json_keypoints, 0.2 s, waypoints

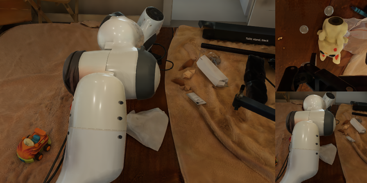R 762 -307 91, 41 17 -90, 7 97 22, 89. Camera -206 -37 892, 68 -21 -70, -31 -95 -2
{"arm": {"points": [713.0, -327.3, 198.3, 758.6, -359.9, 79.1, 766.1, -254.1, 102.6]}}

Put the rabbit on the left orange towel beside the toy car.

{"arm": {"points": [720.3, -329.7, 187.0, 762.3, -363.6, 66.9, 772.1, -257.7, 89.6]}}
